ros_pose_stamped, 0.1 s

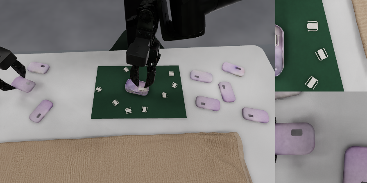R 380 -462 36, 0 1 -100, 90 -43 -1, 46. L 419 0 54, 27 -8 -96, -30 -95 -1, 22. Camera 715 -23 559, -47 1 -88, 4 100 -1
right_pose: {position: {x: 0.3798, y: -0.4618, z: 0.0359}, orientation: {x: -0.845, y: -0.534, z: 0.000, w: 0.003}}
right_gripper: {position: 0.0465}
left_pose: {position: {x: 0.4193, y: 0.0005, z: 0.0538}, orientation: {x: 0.978, y: -0.150, z: 0.142, w: 0.017}}
left_gripper: {position: 0.0223}

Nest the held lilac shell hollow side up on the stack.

right_pose: {position: {x: 0.3798, y: -0.4619, z: 0.0358}, orientation: {x: -0.846, y: -0.534, z: 0.000, w: 0.003}}
right_gripper: {position: 0.0393}
left_pose: {position: {x: 0.3864, y: 0.0035, z: 0.0652}, orientation: {x: 0.971, y: -0.149, z: 0.185, w: 0.029}}
left_gripper: {position: 0.0258}
